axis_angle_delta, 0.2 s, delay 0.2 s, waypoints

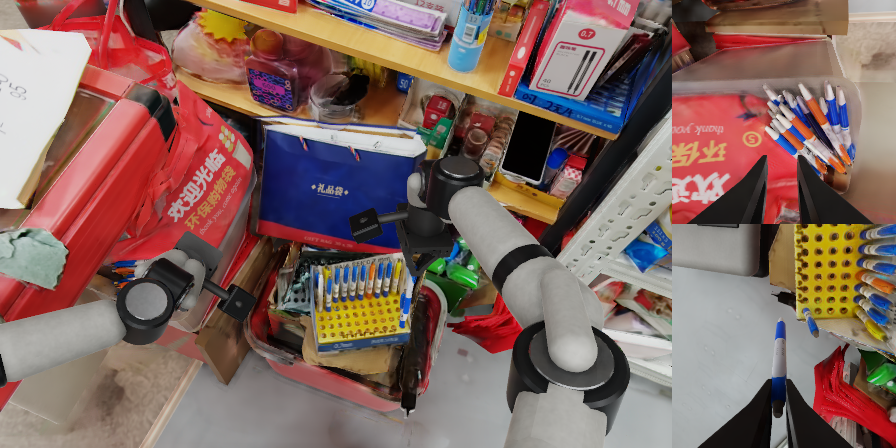R 477 -220 156, -36 3 -93, 93 11 -36, 8. L 472 137 127, 35 16 -92, -83 50 -23, 19. Camera 101 -82 970, 49 -1 -87, 1 -100 2

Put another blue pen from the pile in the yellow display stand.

right position: 0.2 1.4 -3.4; rotation: -0.08 -0.37 0.92 3.8; gripper: 0.1
left position: 2.0 2.0 -1.0; rotation: -0.16 0.41 0.90 25.1; gripper: 2.0
